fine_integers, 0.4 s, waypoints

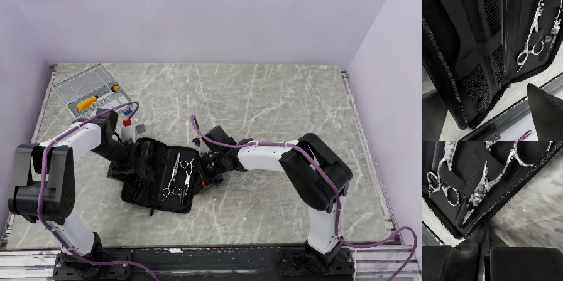R 219 29 15, 0 61 -79, 34 -74 -57, 0. L 243 197 49, 1 -52 -85, -17 -84 51, 88. Camera -167 25 960, 51 -4 -86, -2 -100 4
21911,2889,1458,-24543,-4373,-1429,0,24265,19681,4937,25876,-2138,672,8820

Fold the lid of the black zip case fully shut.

21788,2693,1267,-24674,-4302,-1393,0,23912,17559,8788,25404,-2201,878,8793
